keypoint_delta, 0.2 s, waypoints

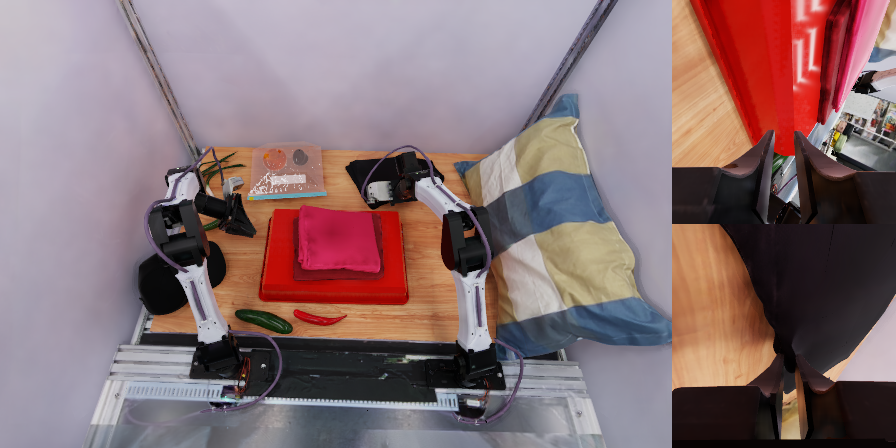R 245 954 719, -8 87 48, -14 -48 86, 9. L -240 888 530, 84 55 0, 55 -84 -7, 19. Camera 995, 1 85 53, 100 -1 0

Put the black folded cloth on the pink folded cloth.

R498420484497480536500484518 L500500500498504500502496500
